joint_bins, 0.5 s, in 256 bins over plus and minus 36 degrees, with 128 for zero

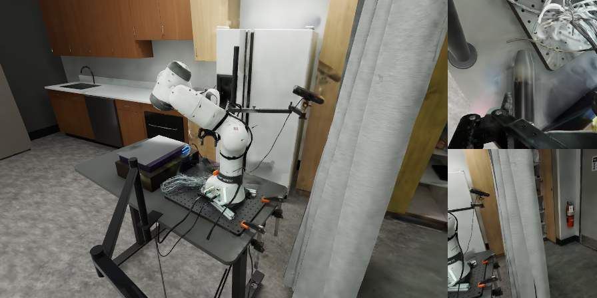R joints 39 -55 94 -132 55 89 -55, 218 308 141, -42 -20 -88, -82 50 28, 87. Camera -782 -490 727, 74 51 -43, 57 -82 0

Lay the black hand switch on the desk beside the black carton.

done
